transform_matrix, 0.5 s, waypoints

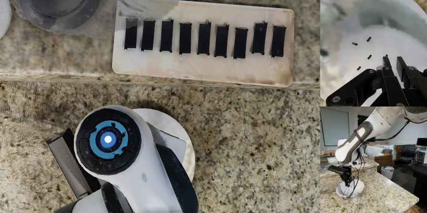R 566 279 42, -1 0 -100, 87 49 -1, 17. Camera 554 222 803, 12 1 -99, 3 -100 -1
matrix: -0.487 0.873 -0.006 0.566 0.873 0.487 -0.002 0.279 0.001 -0.006 -1.000 0.042; gripper: 0.017

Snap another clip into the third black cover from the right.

matrix: -0.454 0.891 -0.007 0.559 0.891 0.454 -0.003 0.275 0.001 -0.008 -1.000 0.027; gripper: 0.016
